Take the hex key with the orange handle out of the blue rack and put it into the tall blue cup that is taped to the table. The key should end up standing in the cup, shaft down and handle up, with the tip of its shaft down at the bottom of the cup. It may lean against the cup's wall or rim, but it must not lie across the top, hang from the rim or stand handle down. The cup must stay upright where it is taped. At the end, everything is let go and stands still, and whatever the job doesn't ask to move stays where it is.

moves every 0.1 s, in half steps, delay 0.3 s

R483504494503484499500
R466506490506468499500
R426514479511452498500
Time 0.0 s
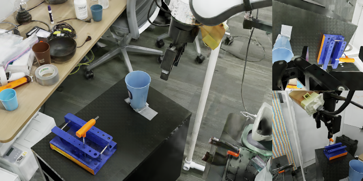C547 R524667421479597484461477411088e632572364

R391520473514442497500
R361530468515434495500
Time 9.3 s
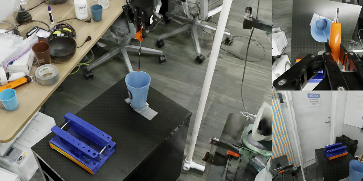C547 R507668467500600500583500444019e590571386

hold
hold
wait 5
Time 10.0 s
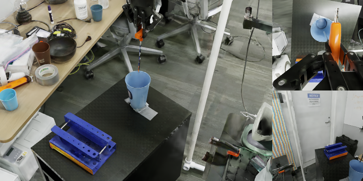C547 R507668467500600500583500444019e590571386

R500524500496500502490
R502546501492500505490
R501574503488500507490
R496596510486500510490
R494610517487500513490
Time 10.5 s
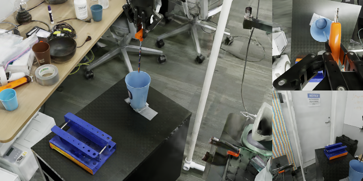C547 R507668467501600500582499443019e590571386

R491588518491500511490
R490588520491500511490
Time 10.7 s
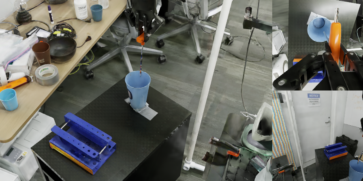C547 R508672466500600497582498443019e590571387

R488590519490500512490
R486588517490500512490
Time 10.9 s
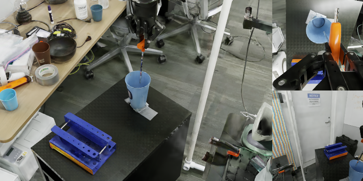C547 R509679466499600493582497443019e587572388

R490598520489500514490
R492604521488500516490
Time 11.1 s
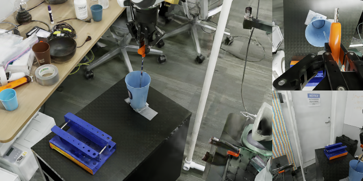C547 R509685466498600491583497444019e585573390

R492598521488500516490
R492592521489502514490
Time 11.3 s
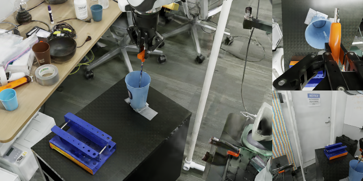C547 R509691467496599488583496444019e582575392

R489572517494502510490
R485554516497502508490
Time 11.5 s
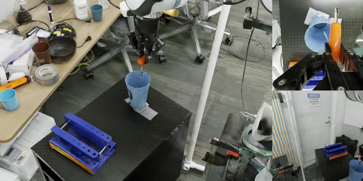C547 R509697467493598484583496444019e579576394

R483534515500500507490
R481520514500500507490
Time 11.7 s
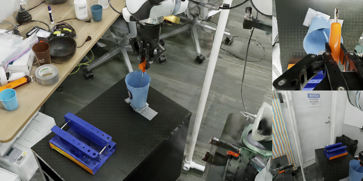C547 R510704468491598480583496444019e576579397

R483514515500502507540
R483510515500502507540
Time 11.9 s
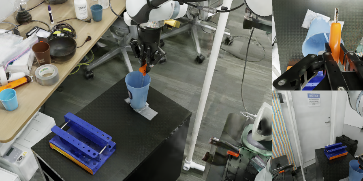C547 R510707468492598480583496444019e575579398

R485510516500502507540
R486510515500502507540
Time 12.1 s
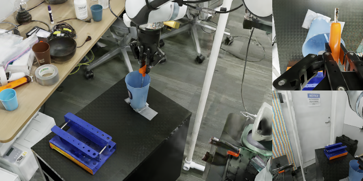C547 R510707467492598480583496444019e575580398

R489498514501502506540
R492486512501500503540
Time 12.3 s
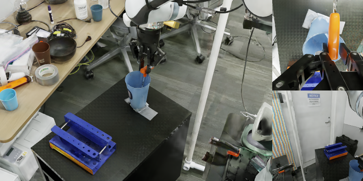C547 R509707468491598480583496444031e575580398

R493458507501500503535
R495434504499500502526
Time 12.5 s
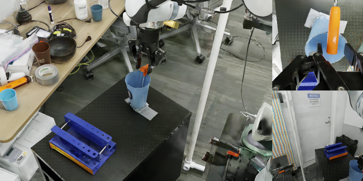C547 R509707468489597480583497444049e575580399

R501418498498500499518
R508406495498500499509
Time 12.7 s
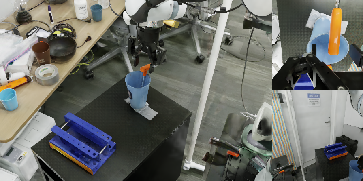C547 R508706469489597480583498444066e575580399

R513418494
R516436494
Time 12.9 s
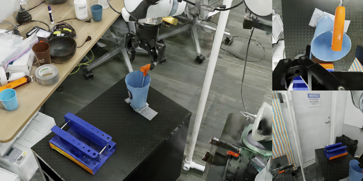C547 R507703470487597480583500444083e576579398

R519462493499504494500
R519482496500504493500
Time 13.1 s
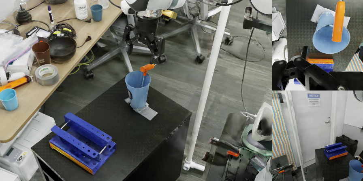C547 R506696470486597480584501445088e578578397

R519494496498504492500
R519498496498504492500
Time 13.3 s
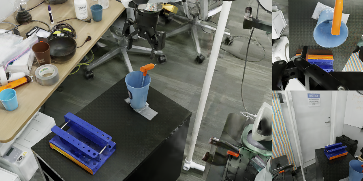C547 R505692470485597480584501445088e580577396

R518498497500504493500
R518498497500504493500
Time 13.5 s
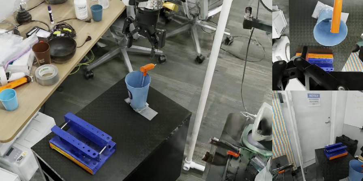C547 R506690470485597480584502445088e581576395

R514496497499502494500
R509496496
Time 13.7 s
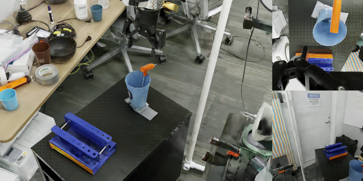C547 R506690470486597480583501445088e581576395

R504494498
R501496498
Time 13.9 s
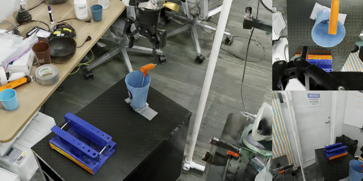C547 R507691470487597480583500444088e581576395

hold
hold
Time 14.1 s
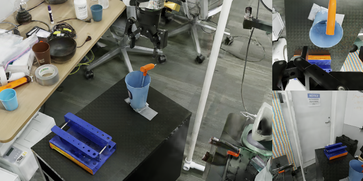C547 R508690470488597480583498444088e581576395

hold
hold
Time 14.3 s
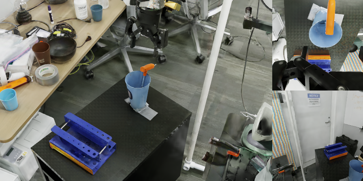C547 R508690470488597480583498444088e581576395

hold
hold
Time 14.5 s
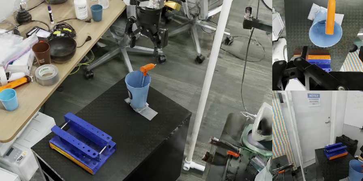C547 R508690470488597480583498444088e581576395

hold
hold
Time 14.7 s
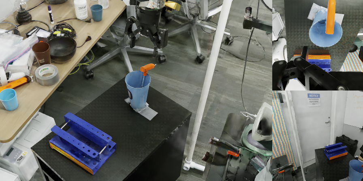C547 R508690469488597480583498444088e581576395

hold
hold
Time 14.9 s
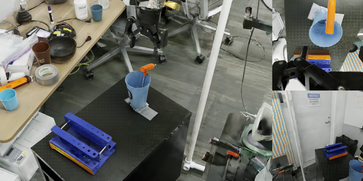C547 R508690469488597480583498444088e581576395

hold
hold
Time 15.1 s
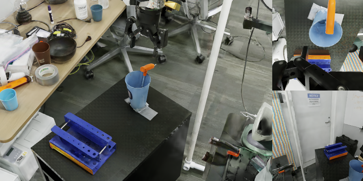C547 R508690469488597480583498444088e581576395

hold
hold
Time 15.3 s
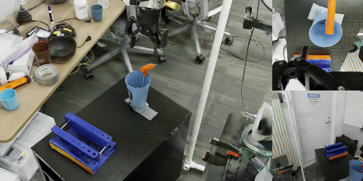C547 R508690469488597480583498444088e581576395

hold
hold
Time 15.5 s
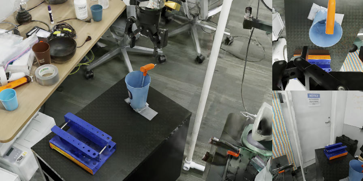C547 R508690469488597480583498444088e581576395

hold
hold
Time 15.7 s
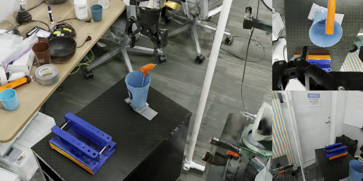C547 R508690469488597480583498444088e581576395

done
